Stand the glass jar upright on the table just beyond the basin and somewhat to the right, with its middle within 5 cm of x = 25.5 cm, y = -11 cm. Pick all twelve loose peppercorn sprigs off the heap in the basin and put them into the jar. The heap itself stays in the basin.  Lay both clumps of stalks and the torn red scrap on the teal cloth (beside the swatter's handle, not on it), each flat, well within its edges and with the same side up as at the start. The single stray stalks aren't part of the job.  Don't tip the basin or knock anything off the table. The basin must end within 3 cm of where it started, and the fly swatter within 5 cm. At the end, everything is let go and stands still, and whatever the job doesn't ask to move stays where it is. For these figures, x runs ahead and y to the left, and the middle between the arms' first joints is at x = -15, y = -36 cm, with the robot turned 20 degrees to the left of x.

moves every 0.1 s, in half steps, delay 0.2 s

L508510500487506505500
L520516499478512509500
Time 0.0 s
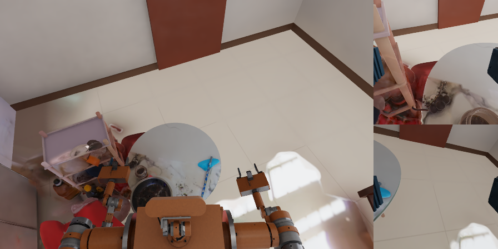C556 R580802373494536593594471517089e608784229 L388799386498535594600500502088e389796242

L514504502485512508500
L514506502483512506500
L518514501478514509500
L516504504485510508500
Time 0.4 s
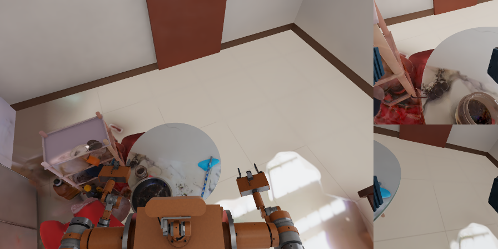C556 R580802373494536593594471517089e608784229 L390804385502549587600503496088e381797248

L516506504483510509500
L520514502478514509500
L514506505485510508500
L513506504485510508500
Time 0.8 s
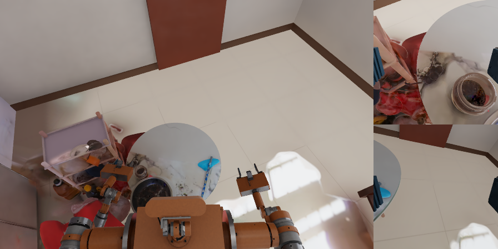C556 R580802373494536593594471517089e608784229 L394807385506563577599507486088e373796259

L518514501476514508500
L514506505483512506500
L514504505485512508500
L517514502478512509500
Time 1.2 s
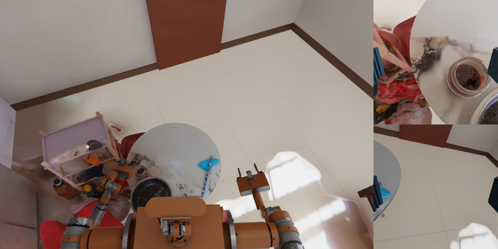C556 R580802373494536593594471517089e608784229 L397810385509575566597509477088e368795272

L514506505485510508500
L514506505485512508500
L518516501476514508500
L514506505483510506500
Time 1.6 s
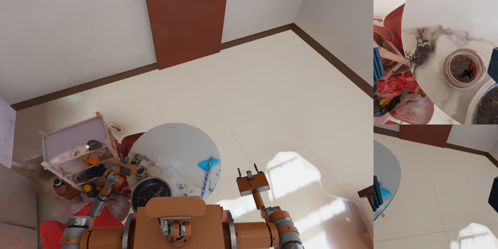C556 R580802373494536593594471517089e608784229 L401814384509585552594510467088e366793285

L514506508485510508500
L520516502476514508500
L516510504483510506500
L514506508486510506500
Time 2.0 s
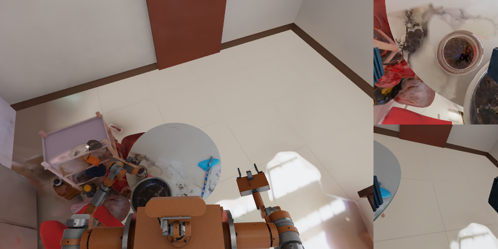C556 R580802373494536593594471517089e608784229 L403818383508593536590509457088e366790296

L517514500479512508500
L516510504483510506500
L514508505485510505500
L513510501483510506500
